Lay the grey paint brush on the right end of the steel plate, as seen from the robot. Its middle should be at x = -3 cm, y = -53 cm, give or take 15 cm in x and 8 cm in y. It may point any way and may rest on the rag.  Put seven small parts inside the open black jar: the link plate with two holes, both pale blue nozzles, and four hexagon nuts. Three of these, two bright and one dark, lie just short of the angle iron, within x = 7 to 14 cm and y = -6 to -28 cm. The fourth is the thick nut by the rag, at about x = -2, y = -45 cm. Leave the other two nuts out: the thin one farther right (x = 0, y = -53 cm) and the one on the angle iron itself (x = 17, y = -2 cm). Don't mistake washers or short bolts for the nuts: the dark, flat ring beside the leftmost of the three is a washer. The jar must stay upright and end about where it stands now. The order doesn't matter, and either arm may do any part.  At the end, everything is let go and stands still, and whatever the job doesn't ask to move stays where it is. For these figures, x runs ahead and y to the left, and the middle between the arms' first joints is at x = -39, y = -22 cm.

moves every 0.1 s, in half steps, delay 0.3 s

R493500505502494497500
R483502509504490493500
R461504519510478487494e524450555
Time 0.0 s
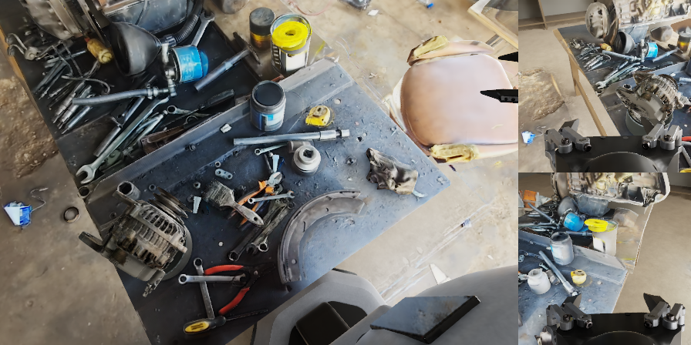C569 R603628350436557551559494581090e680596228 L416625224480555581597503522090e501597107

R446504526513468482494e527438580
R428510525514458476489
R415512527518452473492
R400516521519446474489
R394518515519444474492
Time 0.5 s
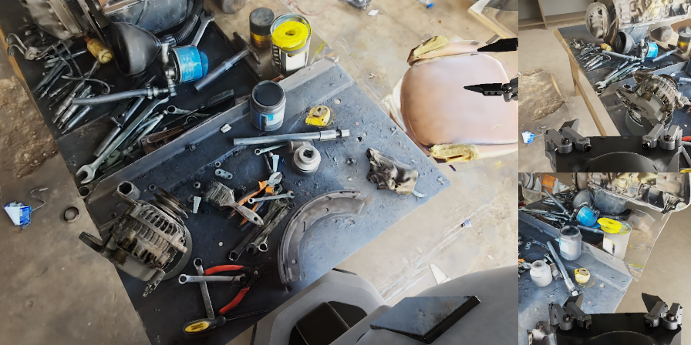C569 R591629355433562542538480590083e682589243 L416625224480555581597503522090e501597107

R391526504519442474489
R389530496519440474492
R392534484517438475489
R391534477517438475492
R395538470517438478488
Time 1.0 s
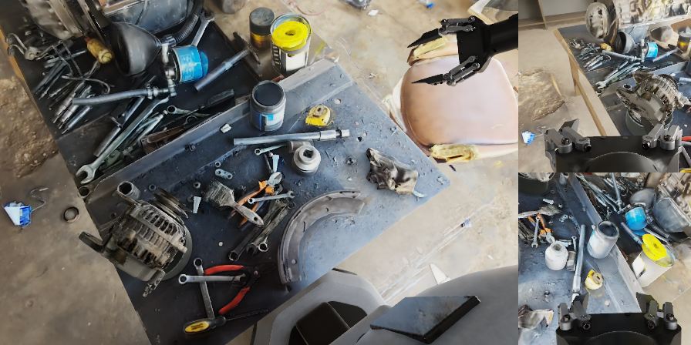C569 R559635355434573517476458588065e676580282 L416625224480555581597503522090e501597107

R395538462517436478492
R401540455516436477489
R401540448517434478492
R409544441516434479488
R412544436516434479492
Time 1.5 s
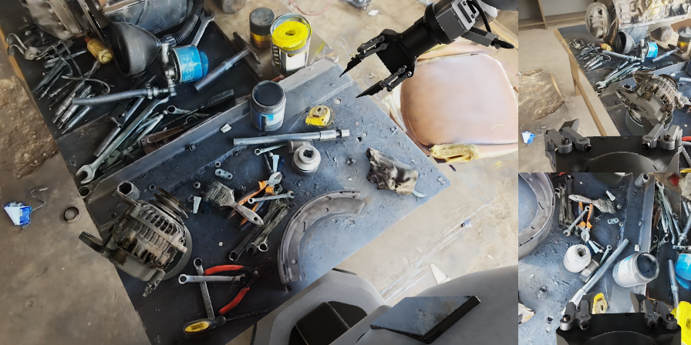C569 R531645343447585495425456550049e654573312 L416625224480555581597503522090e501597107

R417550431516434479489
R418552425516432479492
R425560422518432480491
R429562420517432482495
R435566416516432484500e348486516
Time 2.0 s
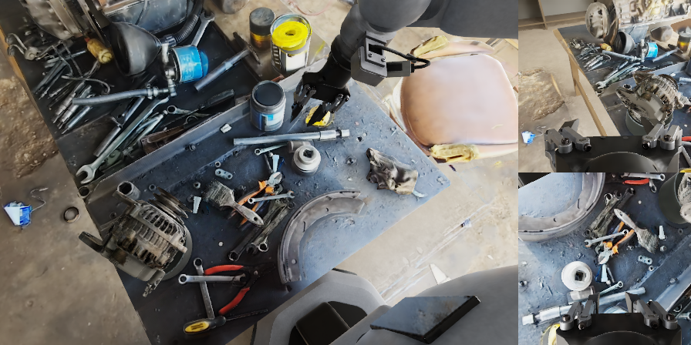C569 R510658323471594484406469488033e620569330 L416625224480555581597503522090e501597107

R437568417518434485500e344486502
R446560425517442487500
R450552427516446488500
R462542439512456491500
R467532444511462493500
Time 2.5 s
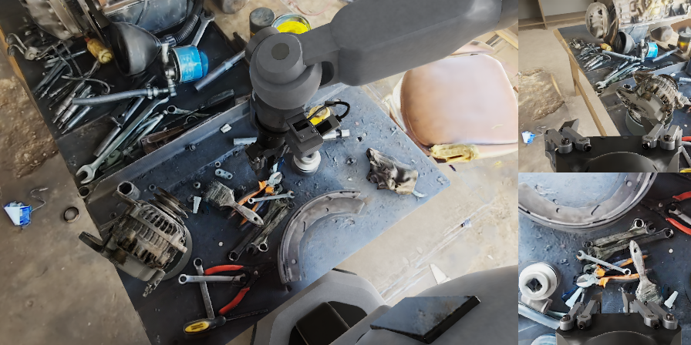C569 R497673303490599488423485437030e588567334 L416625224480555581597503522090e501597107

R480522467507476495500e440492479
R486514476504484498500e461490484
R495504497504494498500
hold
hold
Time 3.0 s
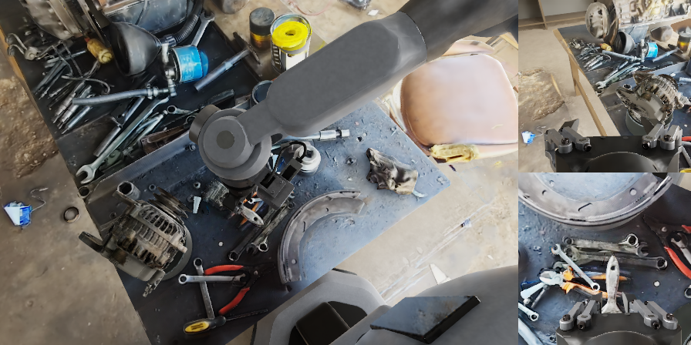C569 R491681291498600495445495417030e567568330 L416625224480555581597503522090e501597107

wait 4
R502512501
R502522501500504500500
R503540499
R502550501499504502500
R503546499
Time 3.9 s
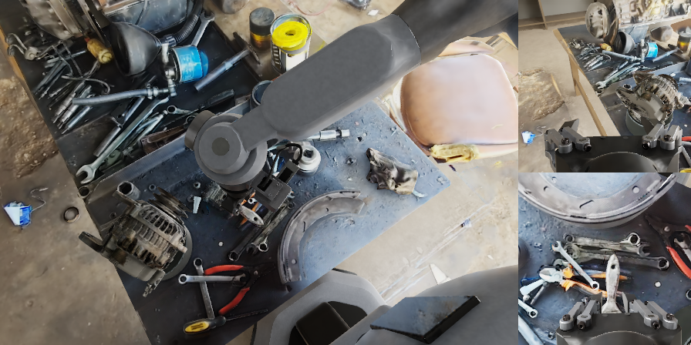C569 R491682291499600496444496417030e565569330 L416625224480555581597503522090e501597107

R502536497
R499522497
R501514498e502522501
R498506499500502500470e503518502
R498502499498502499470
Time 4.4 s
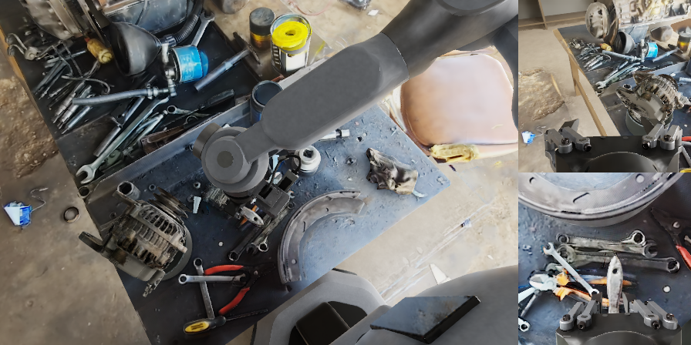C569 R491692291498600496443495418030e565574330 L416625224480555581597503522090e501597107

R498500499500500500480
R498500499499500502480
R498500496499500502480
hold
R498488499
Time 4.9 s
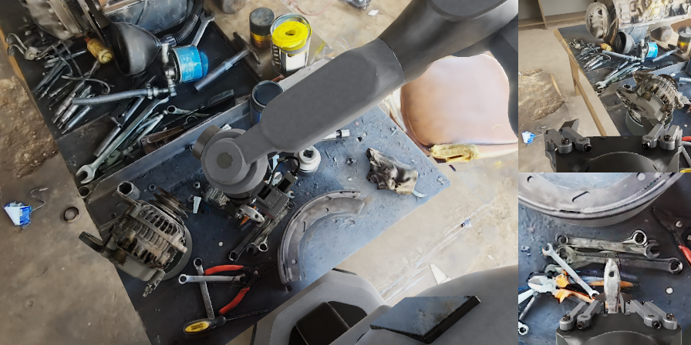C569 R491693292499600496442496418021e565576330 L416625224480555581597503522090e501597107

R500476500
R502446504
R504422505
R521398519
R543388529502502501490
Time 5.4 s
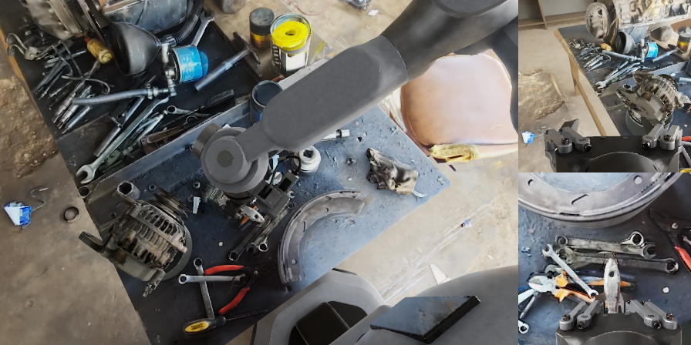C569 R492688291499600495442495419021e568572330 L416625224480555581597503522090e501597107

R575408550503506502490e598412510
R598434559504508505490e622422505
R619470571503512502490
R621490567503512502490
R620500572502516504490
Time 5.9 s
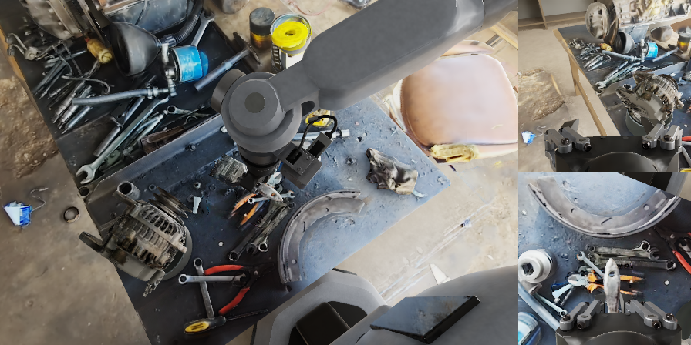C569 R506665301497600497438496421021e586558332 L416625224480555581597503522090e501597107

R614500575504516505490e642496478
R611500580504518505490e635500467
R610500582504518505490
R610502586504518505490
R608502585502518504490
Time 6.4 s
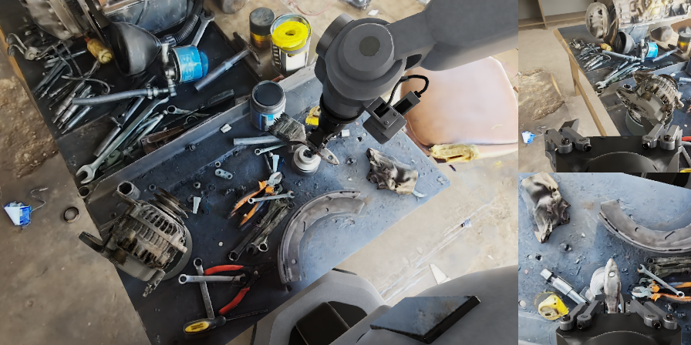C569 R534664321493600501428496430021e622556328 L416625224480555581597503522090e501597107

R603516585502518504490
R600530587504516505490
R586568568501512503490
R570598552499512502490e522524485
R546606524498508499490e495510504
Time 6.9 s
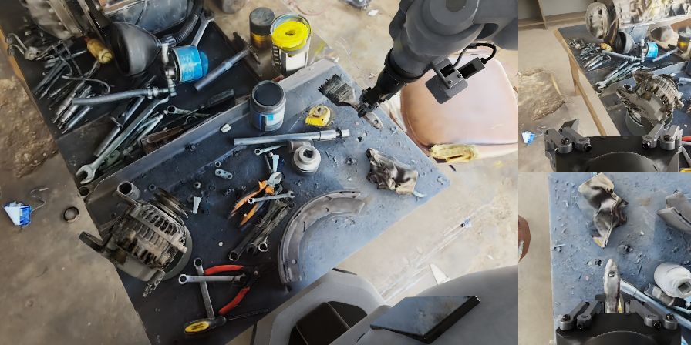C569 R562668347489599508419496442021e648564318 L416625224480555581597503522090e501597107

R528600512
R512578500
R508560498
R503536499
R504524498
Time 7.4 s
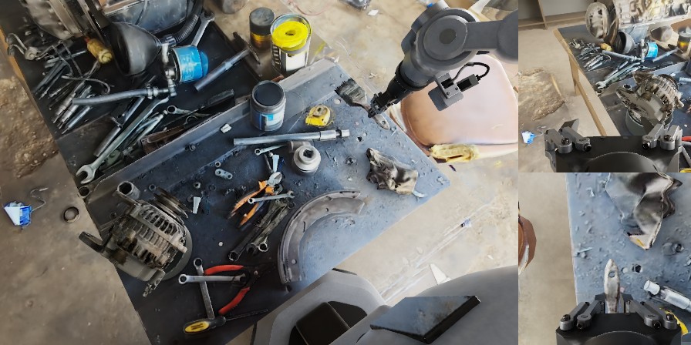C569 R570689352489599508416495445021e651568317 L416625224480555581597503522090e501597107

R502512501500500500514e486484508
R503508499500500500513e486480508
R502500504500500500511
hold
hold
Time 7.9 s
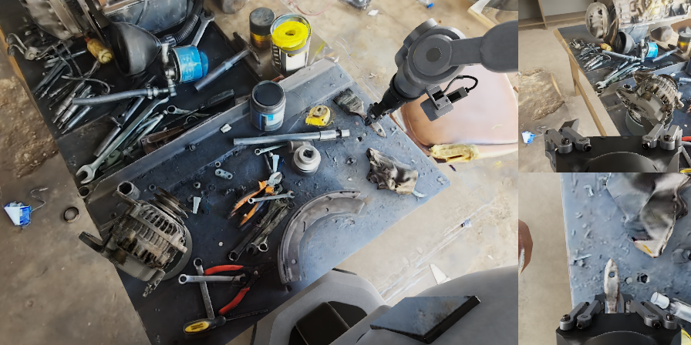C569 R570695352489599508416495445032e648568319 L416625224480555581597503522090e501597107

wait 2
R499482497
R500464500
R489438482500506500500
R479418465498512499500
R452440424492530498495e472460512
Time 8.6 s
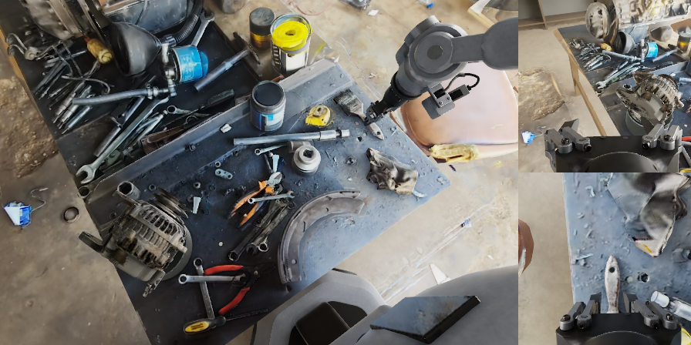C569 R570692352489599507416495445033e647565319 L416625224480555581597503522090e501597107

R435470393486550496495e436458535
R443512386485544494495
R450538402488536493500
R476548438491520495500
R491544476
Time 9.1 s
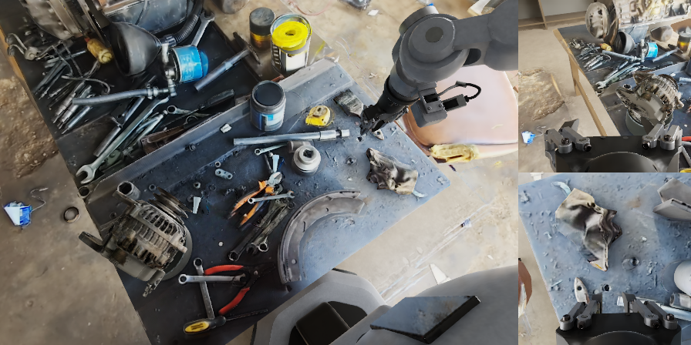C569 R558681333493600501403494476029e641560322 L416625224480555581597503522090e501597107

R499526497
R501510498
hold
hold
hold
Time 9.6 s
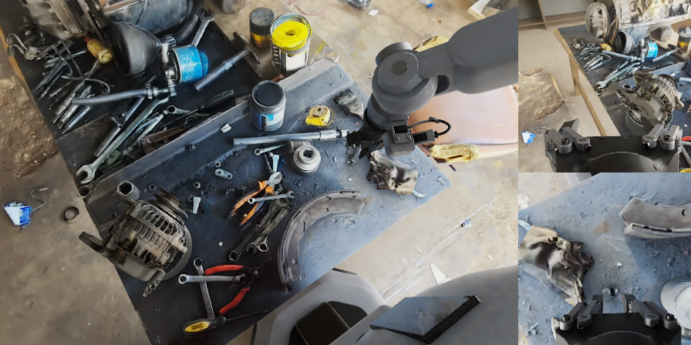C569 R555689324495600498401495484028e631561327 L416625224480555581597503522090e501597107

R502512501
R503524499
R504532498
R503534499
R503524499
R503514499
R502506501500502500473
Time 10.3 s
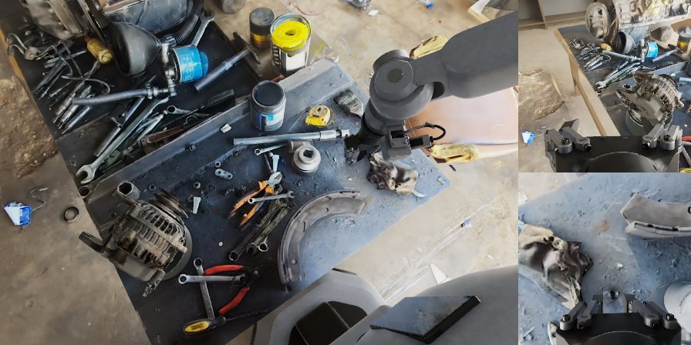C569 R554695324495600498401495484028e630562328 L416625224480555581597503522090e501597107

R502504501500502500473
R503502499500500500483
R503502499500500500486
R503502499500500500486
R503502499500500500486
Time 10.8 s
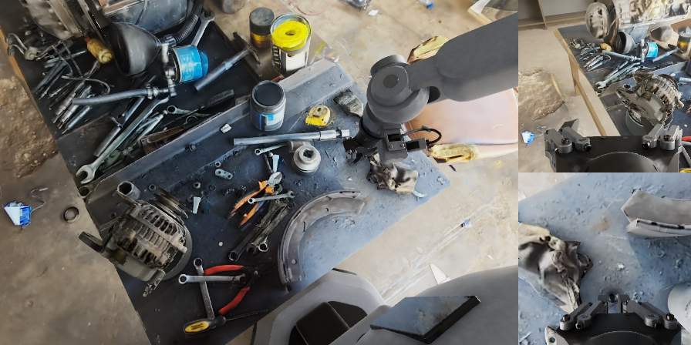C569 R554696324495600498401495485015e630563328 L416625224480555581597503522090e501597107

R501486498
R501472498
R496432502
R491402504
R464382518
R449378528502496501490
R418396550503494502490
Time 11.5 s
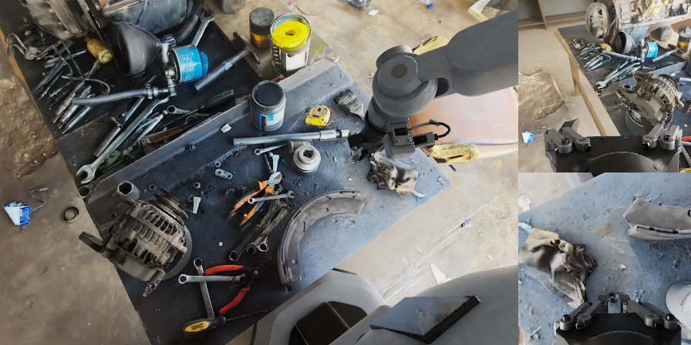C569 R555685324496600497401496485015e630559327 L416625224480555581597503522090e501597107

R399418564503494502490
R387448571502494501490
R381466574
R381486574502496501490
R381496574e373496512
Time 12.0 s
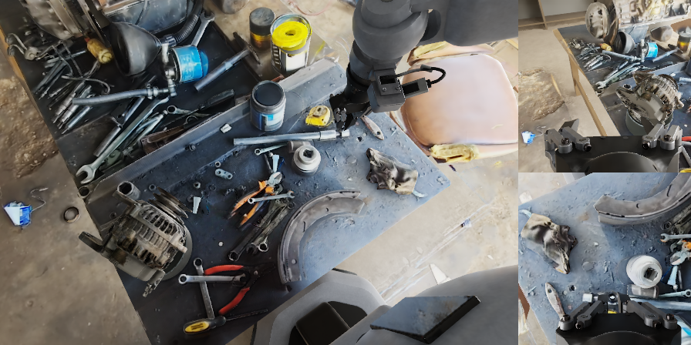C569 R536663335496600497402496481015e619550328 L416625224480555581597503522090e501597107

R389500568e381502506
R403502564502500501490
R433502544
R455498530
R479496513
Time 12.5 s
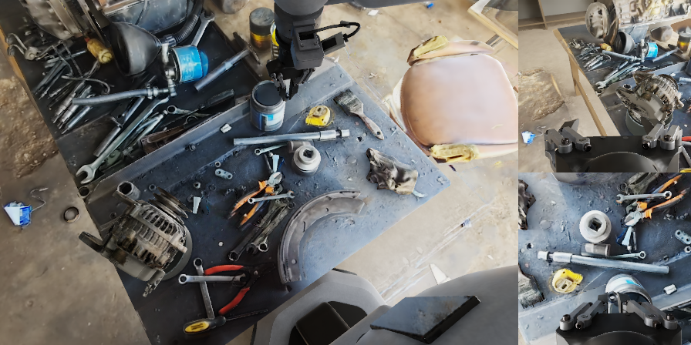C569 R506663352496600497403495478015e591549331 L416625224480555581597503522090e501597107

R489496503e486494496
R497498498e493492496
R497496501
R498496499
R497496498
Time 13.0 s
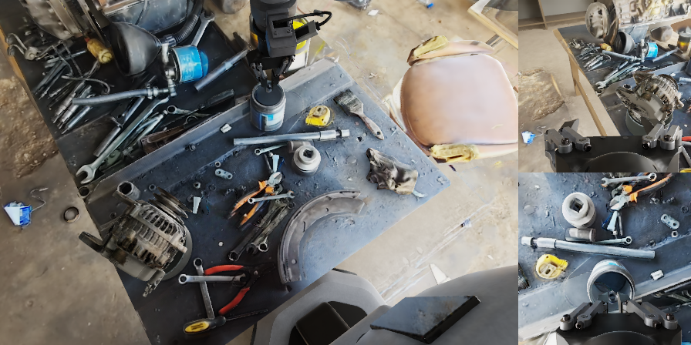C569 R503663355496600497402495479015e584551331 L416625224480555581597503522090e501597107

R497496498
R497498498
hold
hold
hold
hold
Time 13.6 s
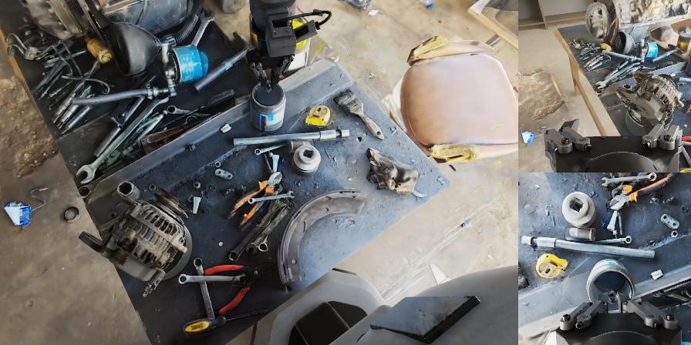C569 R502663354495600497403495478015e583552331 L416625224480555581597503522090e501597107

R500512500
R501524503
R503550502
R505566503
R507570500
R504564500
R504546500
R506532501
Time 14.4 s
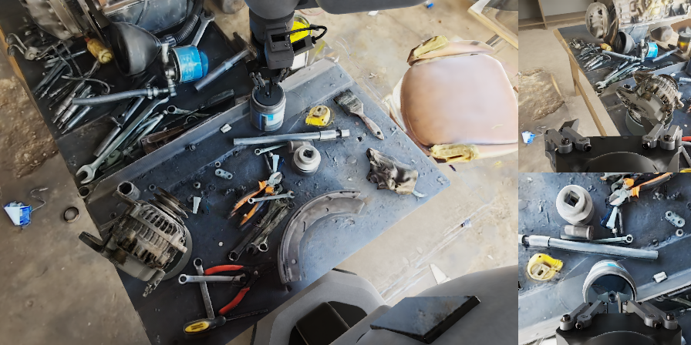C569 R502675355495600497403494478015e582556332 L416625224480555581597503522090e501597107

R502516504501500498514
R503510502501500498506
R503506502
R506506501
R504506500
